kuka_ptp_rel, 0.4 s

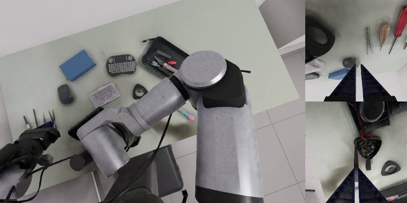R joints -73 -41 85 -129 -61 94 -79, 212 -117 78, 4 -11 -99, 99 12 3, 9. L joints 3 26 -14 -136 11 87 -104, 332 208 77, 47 -3 -88, 22 97 8, 13. Camera 214 -191 702, 11 -4 -99, -33 -94 0

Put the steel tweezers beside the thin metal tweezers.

R: PTP_REL {A1 -0.71, A2 2.66, A3 -9.74, A4 17.09, A5 -8.56, A6 -2.53, A7 22.02}
R: GRIP(0.0)
L: PTP_REL {A1 -3.93, A2 -0.84, A3 -5.96, A4 0.93, A5 -3.31, A6 0.53, A7 6.89}
L: GRIP(19.7)
